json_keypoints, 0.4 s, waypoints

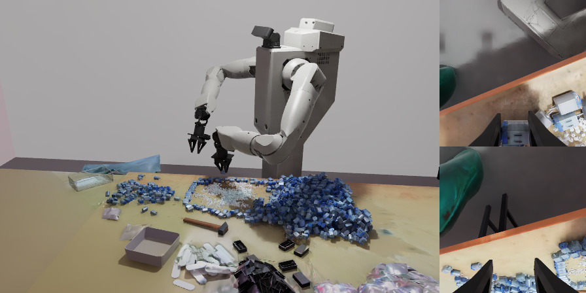R 446 -178 108, 29 24 -93, -63 77 0, 39. L 339 -11 44, -14 -11 -98, -64 77 1, 25. Camera 1007 1761 871, -32 -88 -34, -94 34 0
{"right": {"points": [411.9, -206.5, 218.9, 465.0, -200.8, 107.5, 427.8, -155.4, 107.6]}, "left": {"points": [355.2, 1.7, 162.1, 324.2, 6.4, 44.1, 353.2, -28.6, 43.8]}}

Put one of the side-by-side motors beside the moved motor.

{"right": {"points": [403.0, -198.6, 221.3, 455.4, -194.7, 109.3, 417.6, -148.2, 109.3]}, "left": {"points": [487.6, 1.3, 181.5, 466.6, -7.8, 63.2, 482.0, -20.5, 63.2]}}
